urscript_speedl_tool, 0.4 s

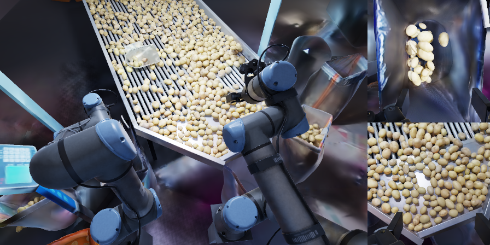R 220 642 527, -5 88 47, 99 -1 12, 87. L -403 998 571, 0 100 0, 92 0 38, 76. Camera 1064, -1 83 55, 100 1 0

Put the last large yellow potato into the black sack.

speedl(in_tool([0.000, 0.000, 0.000, 0.00, 0.00, 0.00]), a=5) # right
rq_move(0) # right
speedl(in_tool([0.105, 0.227, -0.081, 0.00, -0.01, -0.12]), a=5) # left
rq_move(55) # left
